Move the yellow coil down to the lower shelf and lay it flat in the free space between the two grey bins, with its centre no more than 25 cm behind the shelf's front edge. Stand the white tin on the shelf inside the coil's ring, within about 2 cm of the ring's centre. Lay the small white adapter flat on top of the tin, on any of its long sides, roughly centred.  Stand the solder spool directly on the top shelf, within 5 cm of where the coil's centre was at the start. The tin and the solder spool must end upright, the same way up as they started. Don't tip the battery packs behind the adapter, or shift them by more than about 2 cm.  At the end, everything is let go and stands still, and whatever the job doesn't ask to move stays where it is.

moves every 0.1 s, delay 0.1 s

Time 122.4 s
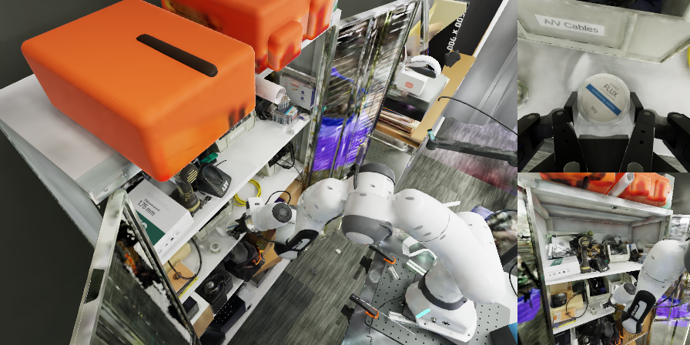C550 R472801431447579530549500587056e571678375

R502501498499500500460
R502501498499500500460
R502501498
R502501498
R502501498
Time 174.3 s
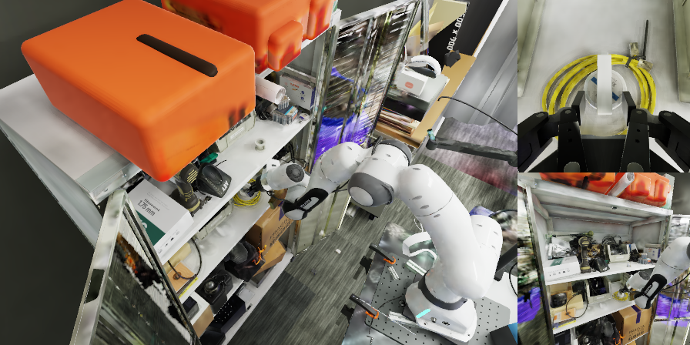C550 R489793476450577539562500579044e584676399

R536476437496495495500
R539475424496493493500
R539477422496493493500
R538479424496492493500
R533483439496494494500
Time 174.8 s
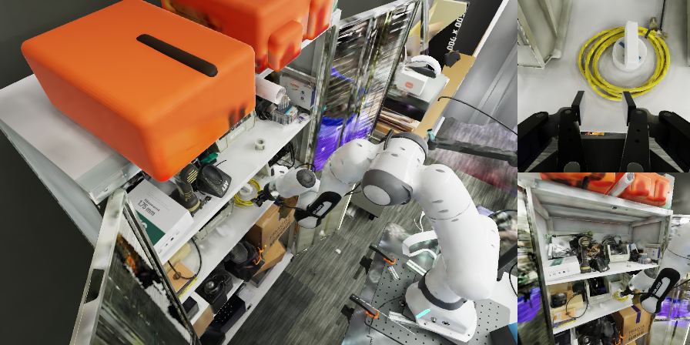C550 R498786456452581534558501582044e588661390

R528486453497495495500
R521491473499496496500
R514495486500496497500
R509498495501497497500
R505499498501497497500
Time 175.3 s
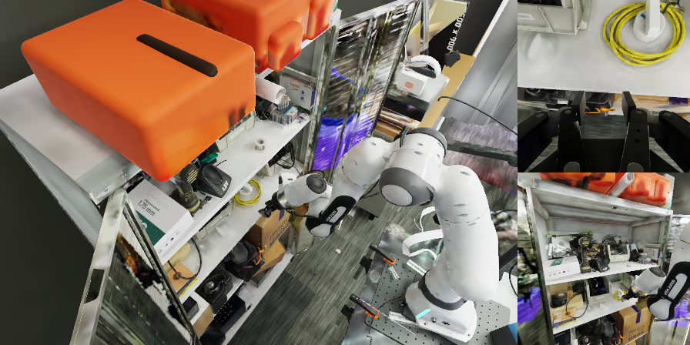C550 R505782441453583529556502583044e593651383

R503500500502497497500
R502500499502497498500
R501500499501497498500
hold
hold
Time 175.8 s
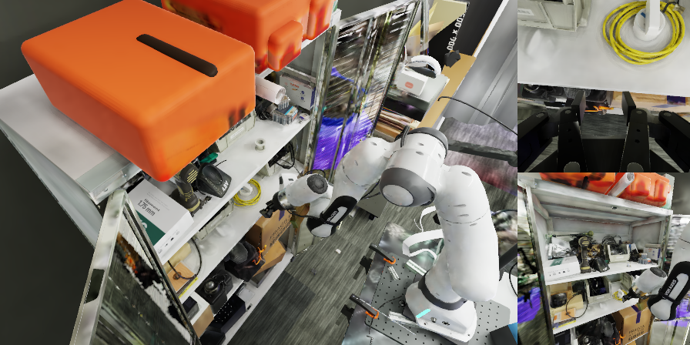C550 R506782441454584529554501584044e593651383

hold
hold
hold
hold
hold
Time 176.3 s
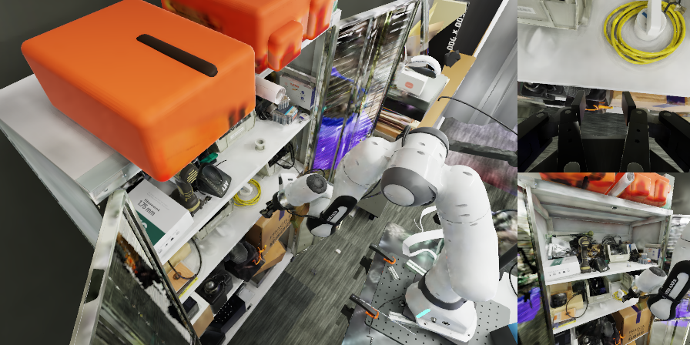C550 R506782441454584529553500585044e593650383

hold
hold
hold
hold
hold
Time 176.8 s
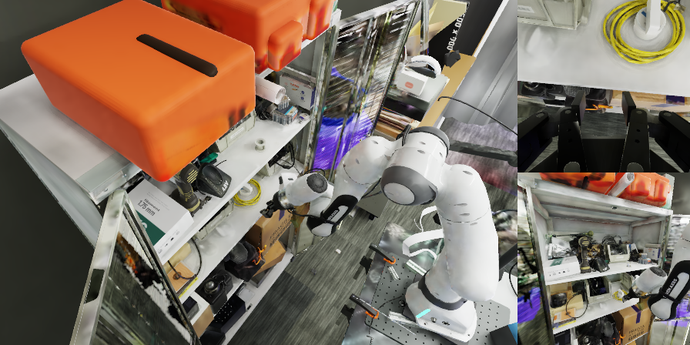C550 R506782441454584528553500585044e594650383

hold
hold
hold
hold
hold
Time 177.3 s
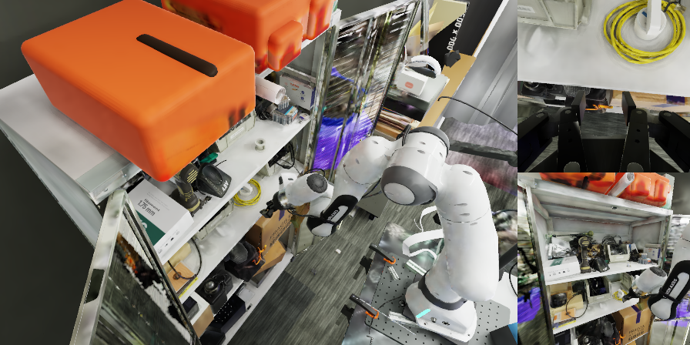C550 R506782441454584528553500585044e594650383

hold
hold
hold
hold
hold
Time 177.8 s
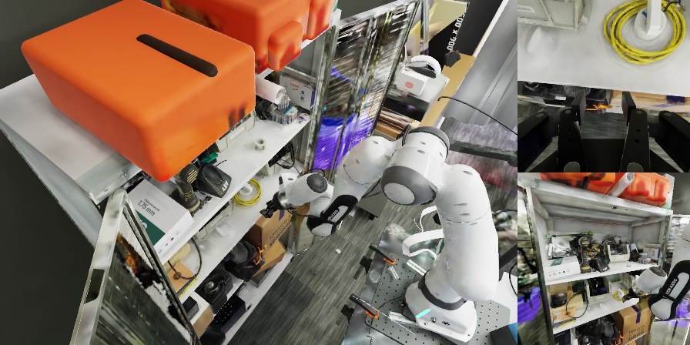C550 R506782441454584528553500585044e594650383

done
